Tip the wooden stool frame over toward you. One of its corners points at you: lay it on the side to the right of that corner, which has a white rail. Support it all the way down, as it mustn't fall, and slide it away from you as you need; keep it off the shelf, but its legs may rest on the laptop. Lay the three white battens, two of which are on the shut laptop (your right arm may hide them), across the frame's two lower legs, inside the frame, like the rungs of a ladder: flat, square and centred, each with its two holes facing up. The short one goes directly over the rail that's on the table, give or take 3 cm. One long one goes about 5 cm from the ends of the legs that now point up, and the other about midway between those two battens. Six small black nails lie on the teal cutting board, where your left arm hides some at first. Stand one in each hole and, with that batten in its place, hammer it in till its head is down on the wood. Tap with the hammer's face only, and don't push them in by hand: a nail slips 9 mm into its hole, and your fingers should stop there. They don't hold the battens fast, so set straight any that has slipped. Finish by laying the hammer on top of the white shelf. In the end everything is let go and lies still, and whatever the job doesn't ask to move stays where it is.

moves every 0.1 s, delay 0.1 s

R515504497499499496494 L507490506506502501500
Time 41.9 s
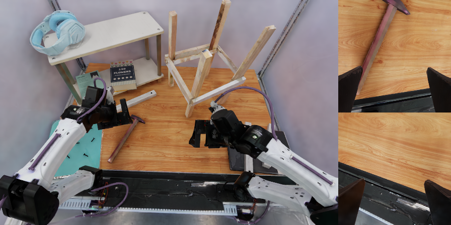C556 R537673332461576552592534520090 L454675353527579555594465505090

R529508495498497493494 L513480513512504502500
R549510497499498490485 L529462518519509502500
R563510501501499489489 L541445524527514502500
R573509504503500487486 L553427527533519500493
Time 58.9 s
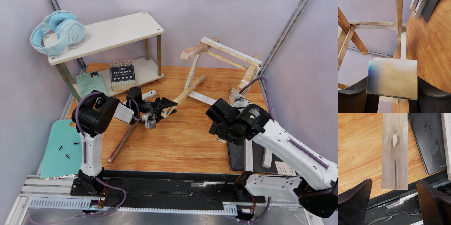C556 R560664336522581554591503458068 L514677375598500478492594467030

R502497501 L500499498
R501498500 L500499498
L500499498
hold
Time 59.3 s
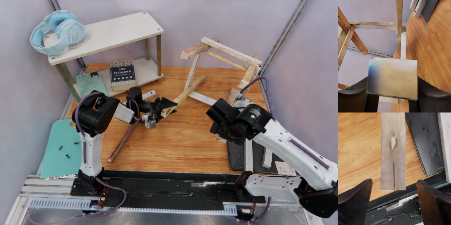C556 R561663336524580555590503457068 L514677375598500478492594467030

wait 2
R500509504
R501516507
R501518508
R502520509
R500518509
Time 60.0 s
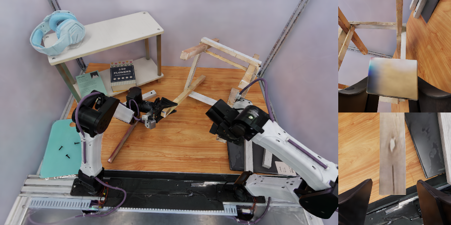C556 R561665337525580555590502457068 L513677375597500478492594467030

R500517509
R499515507500497502500
R498514506500497502500
R498514505499498502500
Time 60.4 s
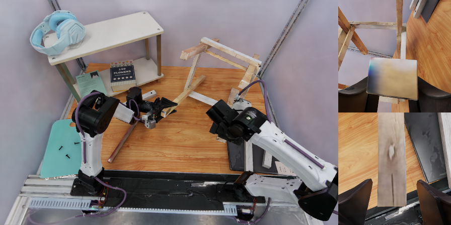C556 R562669340525579556590502457068 L513677375597500478492594467030

R498514505499498502500
R498515506498498502500
R498515504498498502500
R497512503498498502500
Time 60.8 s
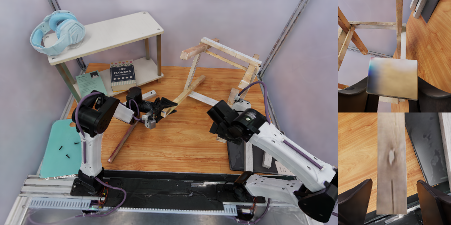C556 R563671341525578557590502457068 L513677375597500478492594467030

R496510501498498502500
R496509500498498503460
R496509499498498502460
R497509499498498502460
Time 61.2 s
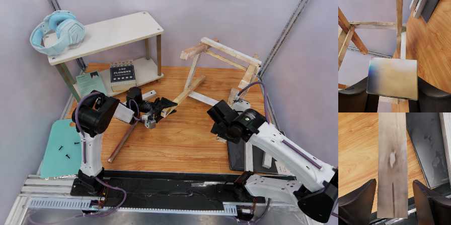C556 R563671342525578557590503457049 L513677375597500478492594467030

R499508498497498501460
R499507499497498501460
R499506499498499500460
R499505500
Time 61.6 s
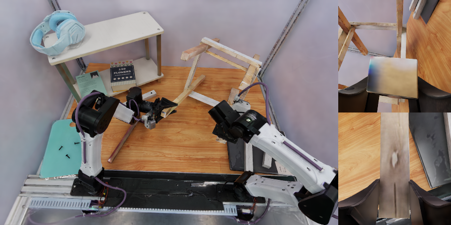C556 R562672341522579557591505458041 L514677374597501477492594468030

R499504500
R499504500
R499503500
R499503501
R500503501
R500503501
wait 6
R497505504501498499490 L496504501500497500490
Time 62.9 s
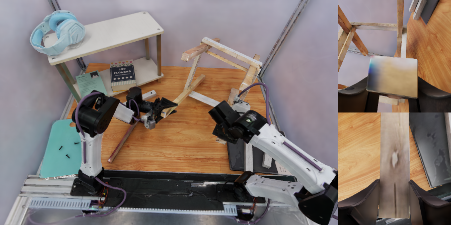C556 R562673341522580556591505458041 L513677374597500476492595468030

R495509507502495498490 L491508500501494500490
R494512510503493498490 L488512499502491500490
R494512515505493498490 L486514501502489501490
R494509521508493498490 L485513504502487501490
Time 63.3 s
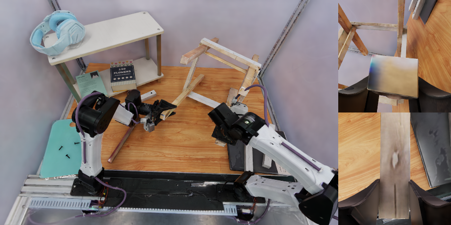C556 R562676340520581555592503462041 L512679372598500478493595470031

R493506525510492498490 L484512507502486501490
R493504528511492498490 L484511509503485501490
R494502529511493498490 L485509510503486501490
R495499529511494498490 L488508511503486501490
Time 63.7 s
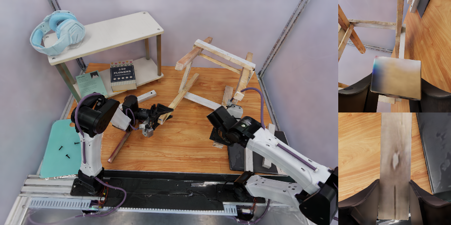C556 R560681341516581556595503468041 L509683371599501484494596471032

R497496526511496498490 L491504511503489500490
R497495525511496498490 L492504511503489500490
R497495525511497498490 L492504511503489500490
R497496526511496498490 L492506511503489500490
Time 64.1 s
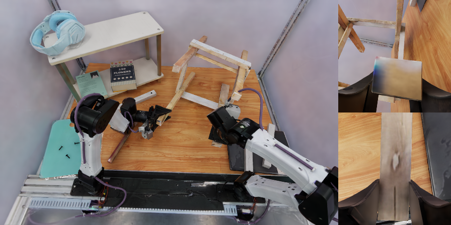C556 R560684344513580558596503474041 L507685371600502490496596472032

R497496526511496498490 L491507511504488501490
R497494524510497498490 L493506512504490501490
R497492522510498498490 L494505511503491501490
R498490520509499499490 L495503511503492500490
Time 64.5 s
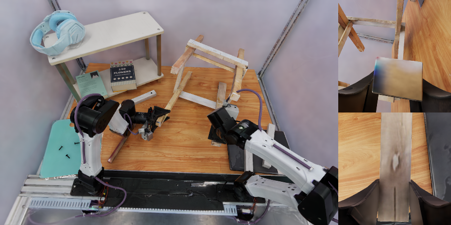C556 R559685345512579560597503477041 L506686371600502494496596473032

R498490519509499499490 L496503511503492500490
R498490519509499499490 L496503511503492500490
R498490518509499499490 L496503511503493500490
R498490518509500499490 L496503510503493500490
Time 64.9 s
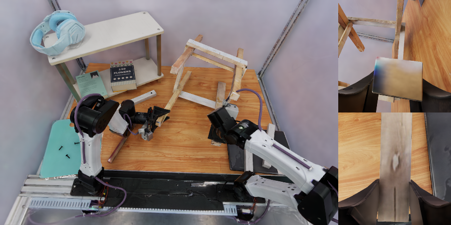C556 R559685346511579561597503477041 L505686371600502495497596473032

R498490517508500499490 L497502510503494500490
R498490517508500499490 L497502509502494500490
R499490516508500499490 L498502509502495500490
R498490516508501499490 L498502508502496500490
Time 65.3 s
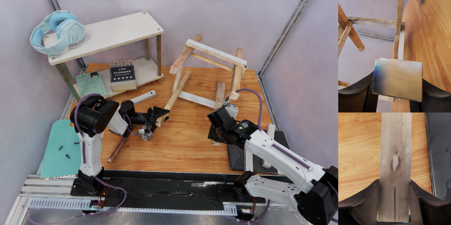C556 R559686346511578561598503478041 L505686371600502496497596473032

R499490515508501499490 L499501508502496500490
R499491514507501499490 L499501507502497500490
R499490512507501500490 L499500505
R499492508505501500490 L500499503
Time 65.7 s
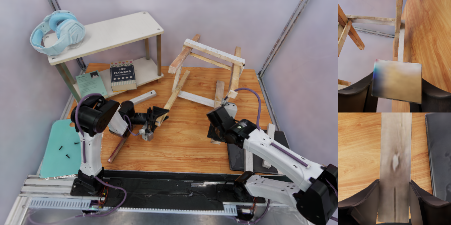C556 R559685349512577563598502479041 L505687372600502500498596474032

R500493506504501500490 L501498501
R500494504503502501490 L501498500
R500494504503502501490 L501498500
R500495504 L501498500
R500495504 L501499499
R500495503
R500495503
R499495503
R500495503
R500496503
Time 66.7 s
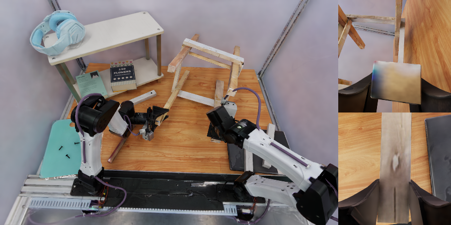C556 R559685350512575565598502479041 L504687373600502501498597474032

R500496503
R500496502
R499496502
R499497502
R500497501
R500497501
R500497501
R500497501
R500497501
R500497501
R499497501
R499498501
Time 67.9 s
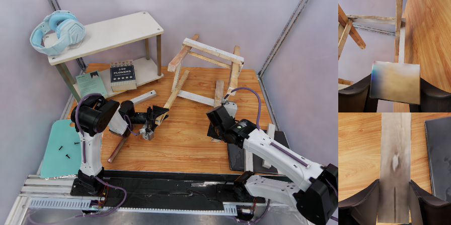C556 R559684350513575565598502479041 L504686374600502501498597475031

hold
hold
hold
L501500499500500501540
L501498499500500501540
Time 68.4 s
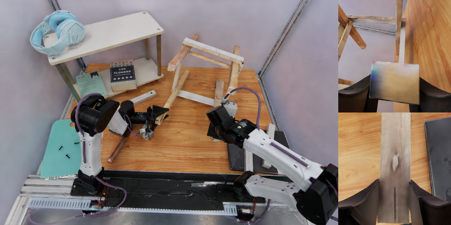C556 R559684350513574566598502478041 L504686374600502501498597475032

L493499499500500501540
R496499500 L484501498499500501510
R497499500 L470502497499500501506
R497499500 L459504496
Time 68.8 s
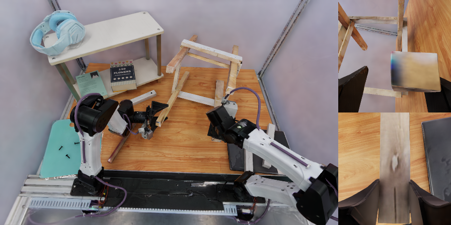C556 R560684350514574566597501478041 L502685375600501501499597476074

R497499500 L450507492497501502500
R497499500 L447509488497502502500
R499505506501499501490 L459516492488497503500
R502511513503498501490 L472526495479491505500
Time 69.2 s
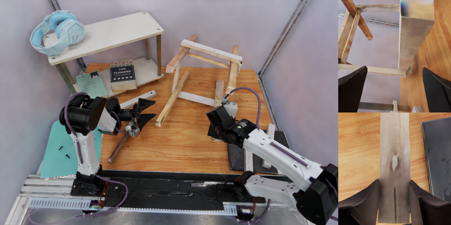C556 R560684350514574566597501478041 L486684378600501505500598479076

R503519516505498500490 L480533499468484507500
R503526519508498499490 L478536502461478508500
R501528519510498498490 L470536507458472510494
R501526521512499498490 L463538508455468511494
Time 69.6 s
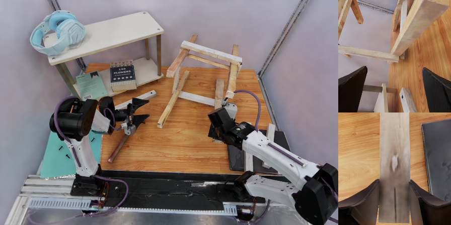C556 R561689352514573566598501478041 L481686379599505514500594466076

R501523524514500499490 L460541507454466511492
R501519527517501500490 L460542504454466511500
R500516524520501500490 L460541503455466511495
R499516520520501499490 L460537504457466511500
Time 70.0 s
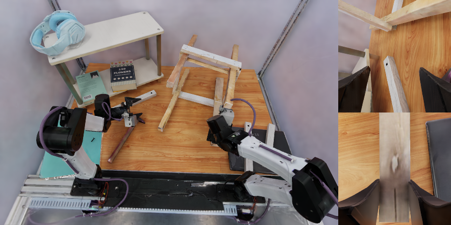C556 R562700353514571569598501479041 L471688384591520537507580441067

R499513516519501499490 L459531505459466511494
R499511513517502500490 L458529503460466511500
R499504512513501500490 L458528501460467511494
R498499511511501501490 L457528498460467511500
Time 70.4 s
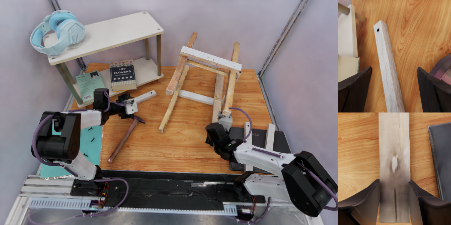C556 R563707356515561578598502479041 L460692390572543554524558422061

R497496509508501501490 L459524498462468511495
R497496507507500502490 L461524498463469511500
R497496507506500502490 L466526498466473510495
R498496507506500502490 L470527496469477509500
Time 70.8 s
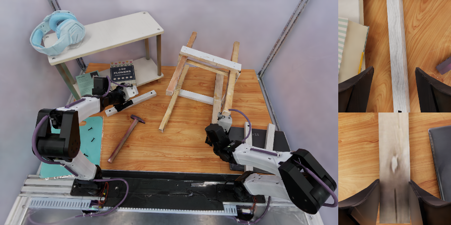C556 R563707357516559579598501479041 L451689398552561560543541420056

R497496506506500502490 L479523495477484507500
R497497506505500502490 L486517497484491505500
R497497505505500502490 L491515493488495504500
R496497505504500503490 L494516490490497503500
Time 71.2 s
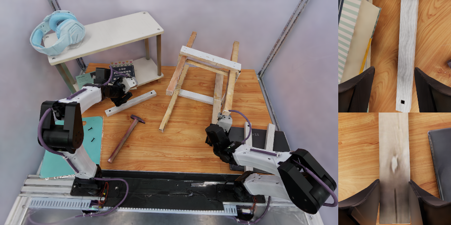C556 R563707357516557581598501479041 L446690402542571557553532422053

R496497504503500503490 L495517487490498503500
R496497504503500503490 L495518487491499502500
R496497504502500503490 L495517487491499502500
R496497503502500503490 L496516488492499502500
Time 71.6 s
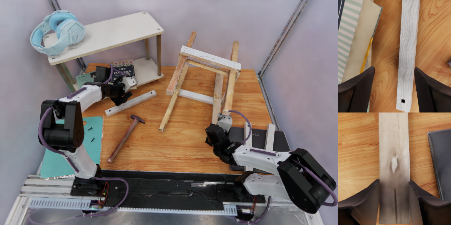C556 R563707357516556581598501480041 L446690402541572556554531422053

R496497503502500503490 L496515489493499502500
R496497503502500503490 L497510492495499502500
R496497503502500503490 L498506495497500501500
R496497503502500503490 L499503497
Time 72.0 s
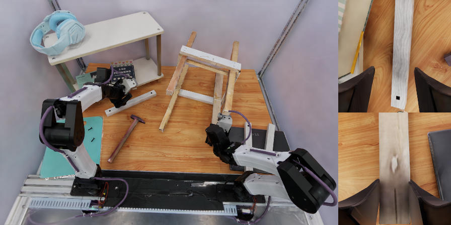C556 R563707357516556581598501480041 L445693399539576553554527420053

R496497503502500503490 L500502499
R496497503502500503490
R496497503502500503490
R496497503502500503490
R496497503502500503537
R496497503502500503537
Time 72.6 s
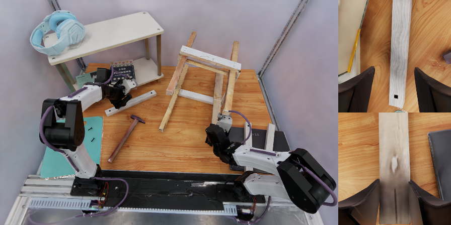C556 R563707357516556581598502479041 L445694399539577551554526420053

R497497503502500502535
R505509492494498493500
R508516487490497490500
R508517486489496490500
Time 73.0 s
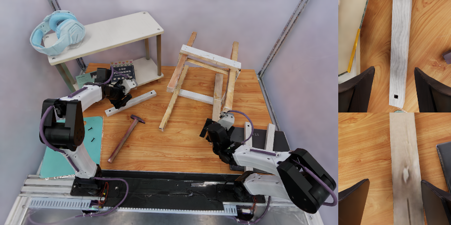C556 R560702362514548587596515477077 L445694399539577551554526420053

R509516487490497490500
R509516486490497491500
R508516487490497492500
R508521476483498494500
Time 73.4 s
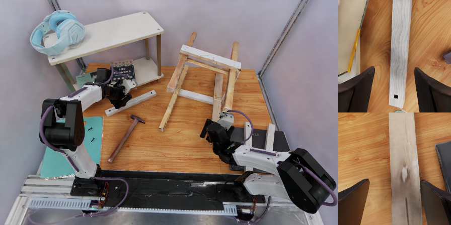C556 R560703361514549586597512478077 L445694399539577551554526420053

R507524465477498496500
R506519455472499499500
R506514449470501501500
R503506448469501503500
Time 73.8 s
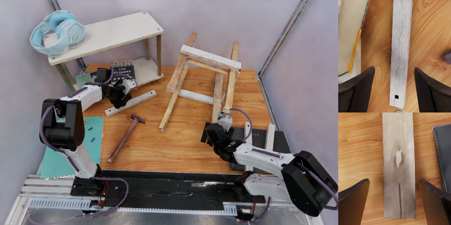C556 R561706355513563577598505479077 L445694399539576552554527420053

R500503447469501504500
R500501446469498503500
R500500446469497502500
R504498450472496501500
